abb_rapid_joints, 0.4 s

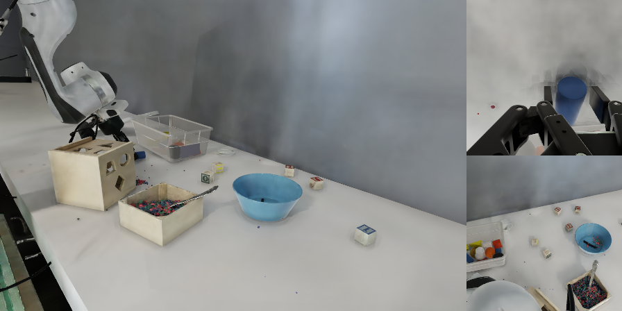R joints -26 9 48 -142 -75 159 100, 490 203 19, 47 -8 -88, 17 98 0, 45. Camera 66 -736 362, 67 67 -32, 71 -70 5
MoveAbsJ [-26.3,9.1,47.7,-142.3,-75.1,158.9,99.9], vmax, fine, tool0;
g_MoveTo 44.7;

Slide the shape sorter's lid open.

MoveAbsJ [-27.1,6.0,48.7,-143.8,-70.2,160.1,96.5], vmax, fine, tool0;
g_MoveTo 44.4;
